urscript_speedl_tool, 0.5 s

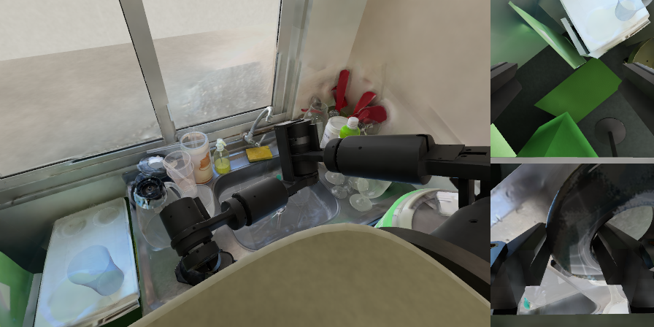R -76 678 256, -3 95 32, -99 -7 10, 36. L -573 320 60, -14 96 24, 97 18 -15, 78. Base. Head -32 46. Camera 730, 1 72 70, 100 -1 0

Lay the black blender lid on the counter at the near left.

speedl(in_tool([0.004, 0.050, 0.028, 0.00, 0.00, 0.00]), a=5) # right
rq_move(205) # right
speedl(in_tool([0.000, 0.000, 0.000, 0.00, 0.00, 0.00]), a=5) # left
rq_move(0) # left
set_base([0.000, 0.000, 0.000])
set_head([0.00, 0.00])
